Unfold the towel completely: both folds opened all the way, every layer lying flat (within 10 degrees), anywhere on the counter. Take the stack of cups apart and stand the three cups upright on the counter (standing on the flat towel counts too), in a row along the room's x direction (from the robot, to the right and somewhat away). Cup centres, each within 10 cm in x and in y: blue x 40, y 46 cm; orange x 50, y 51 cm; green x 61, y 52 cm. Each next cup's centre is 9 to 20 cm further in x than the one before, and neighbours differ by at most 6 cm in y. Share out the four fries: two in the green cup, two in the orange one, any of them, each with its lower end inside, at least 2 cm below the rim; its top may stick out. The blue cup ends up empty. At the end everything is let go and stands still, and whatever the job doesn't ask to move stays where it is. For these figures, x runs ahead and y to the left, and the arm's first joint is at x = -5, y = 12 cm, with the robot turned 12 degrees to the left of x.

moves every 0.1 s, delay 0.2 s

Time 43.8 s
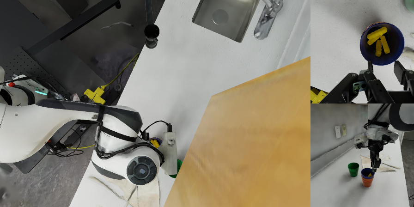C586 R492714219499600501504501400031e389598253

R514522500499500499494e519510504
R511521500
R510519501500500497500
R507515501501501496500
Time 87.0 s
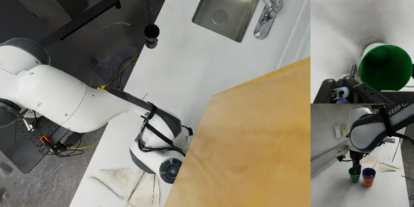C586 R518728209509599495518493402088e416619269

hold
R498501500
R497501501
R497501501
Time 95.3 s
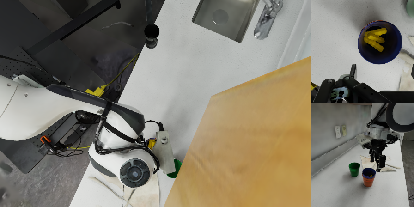C586 R490714215505600501521500402088e390598266

R494496494518487472500
R495493495518486470500
R500491500514488474500
R502494501516486470500
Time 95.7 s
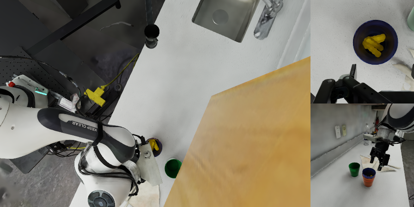C586 R488716211530593521534511406088e387596260

R503494502514488475500
R503494498518484469500
R504495493521482462500
R505498488524479455500
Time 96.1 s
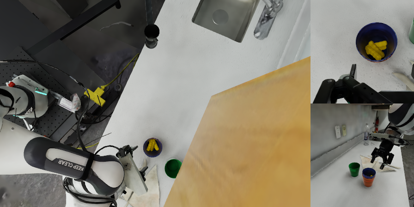C586 R487715211549578539547514413088e387597254

R508502482523480454500
R513506481522481456500
R521511490517484464500
R526514499514487471500e545561451
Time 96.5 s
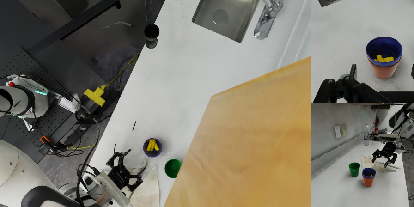C586 R484712209565539565567510426088e396605245

R528512507508490481500e530544468
R526505509505493487500
R520496504503496491500
R514490499502498493500
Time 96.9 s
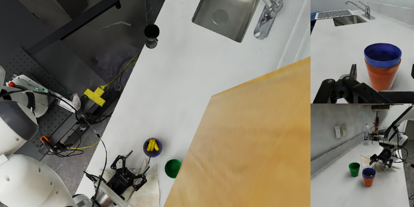C586 R489718211564519575575504434088e406617234

R508489495502500494500
R505491494502500495500
R504492495502500495500
R504492495502500495500
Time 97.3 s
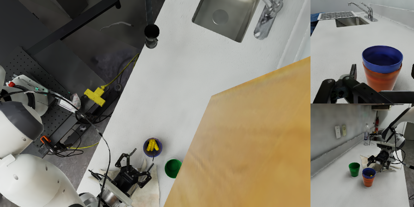C586 R491718213563518576577502436088e408619234

R504494495502500495500
R503498497502500497500
R502501499
R502503500
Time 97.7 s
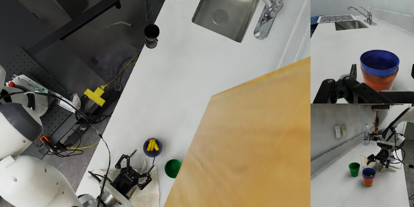C586 R492715211564515576576500435088e408620233

R501502501
hold
hold
hold
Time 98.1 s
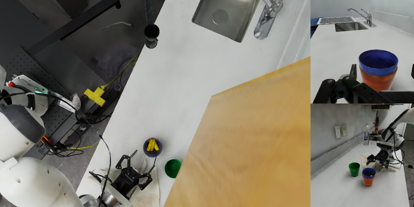C586 R492716211564514576577500436088e408621232

hold
R501499502
R502499503
R506499508
R509499512
R513500517
R515501520
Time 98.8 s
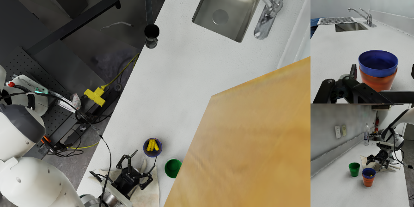C586 R493716212563513576577500436088e409621232

R515503520
R515505519498502502500
R514507516497502502500
R512507514497503503500
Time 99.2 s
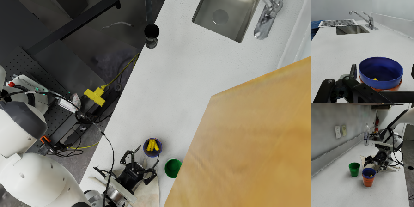C586 R497715218562511577578500437088e410621234

R508507511498503503500
R506506508498503503500
R503505505498503502500
R501504503498503502500
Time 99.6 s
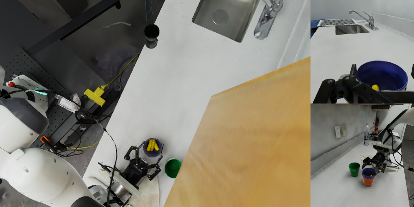C586 R500716221562511577578499437088e411621235

R500504502498502503500
R500504503498502503500
R500504502498502503500
R500504503498502503500
R500503503498502502500
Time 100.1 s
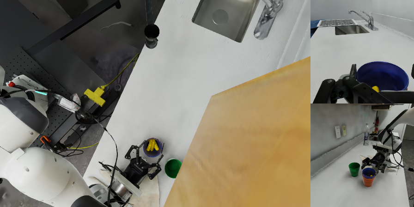C586 R501716221563512577578499437088e411621236

R500500503
R499497502
R499496500
R499496499
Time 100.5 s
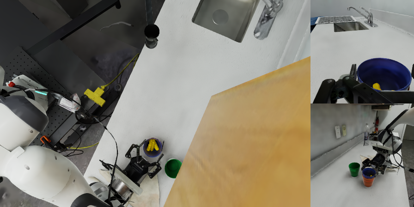C586 R501718222563514576577500436088e411620237

R499498499
hold
hold
R500502499
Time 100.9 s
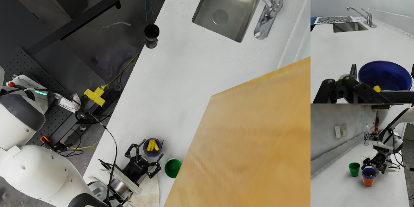C586 R501717222564514576576500435088e410619237

R501501499
R501501499
R501501499500500500460
R501501499500500500460
R499496499500500500460
R498490500500500500460
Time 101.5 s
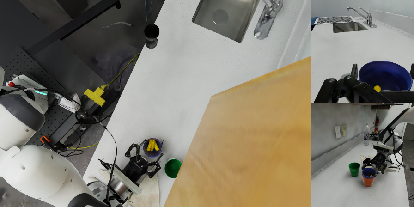C586 R501717222564514575576500435079e410619237

R497472501500500500460
R496454502501499500460
R496441503498499499490
R496434505495498497490
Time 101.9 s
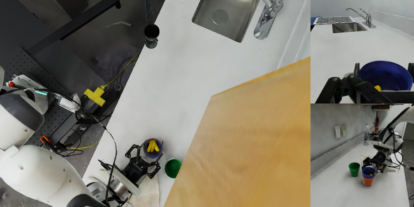C586 R501713221565514575576499435079e408617238

R505446499476493482490
R516460493459489468490
R533493483447485455490
R548521473442482449490
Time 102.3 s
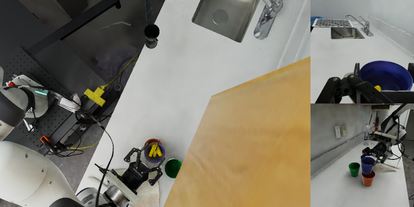C586 R503695219565516574576476439079e403611241

R551533471442479444490e537544476
R552536471443478441490e539552470
R511529496454480445490
R476519516464484453490
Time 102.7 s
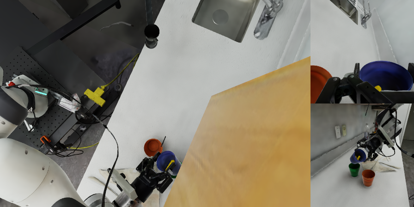C586 R515697213565524572551416482079e405613240

R437509538469486455490
R425497548476488460490
R453492532471487453490
R487492511464486446490
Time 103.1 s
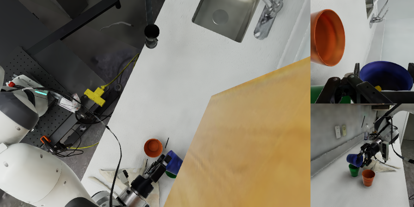C586 R507706217564522573510403521079e406615238

R492502507460486445490
R493507505468489456490
R479519512469489458490e499505489
R478518513476491466490e498503490
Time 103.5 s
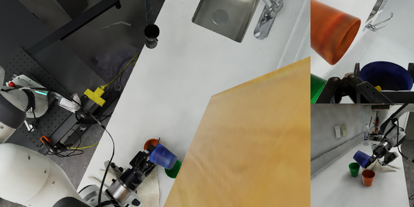C586 R502705221565518574462424552079e403612239

R477519504474491464490
R479519494470490461490
R485512493477491470490
R490507496487493481490
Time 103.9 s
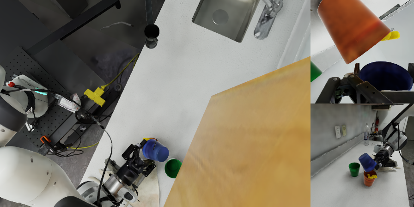C586 R497712222566517573437458566078e403613237

R494502500494494490490
R497499503497495493490
R498498503499495495490
R497498503499495496490
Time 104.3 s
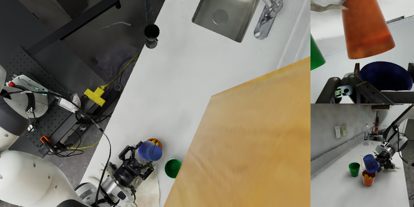C586 R495714220567516573432474568078e404614235

R498499502500496497490
R499500500500497498490
hold
R500502499
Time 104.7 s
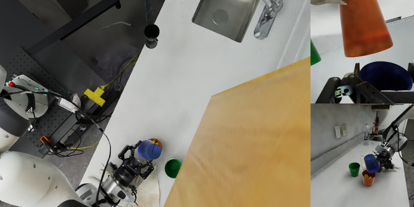C586 R494713221565515575428477566078e404614235

hold
hold
hold
hold
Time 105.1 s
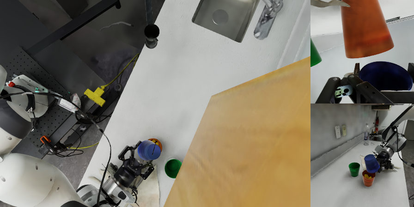C586 R494714221564514576428478565078e404615234

hold
R499494501504501505490
R499488501508502509490
R497479504518505522490
R496470506527508532490
R492466512537511543490
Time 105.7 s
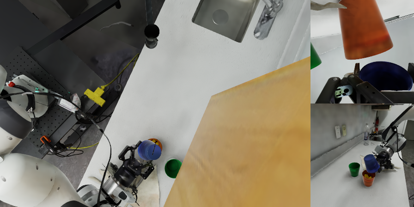C586 R494713221564514576430468564078e403614234

R488466518544514550490
R482474525548517555490
R479483529549518557490
R477488533551520558490
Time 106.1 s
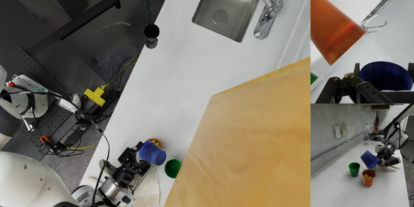C586 R493704224564512576461420545078e399610237

R476488534552521557490
R477486534554522556490
R477485533555523555490
R479490528556523554490
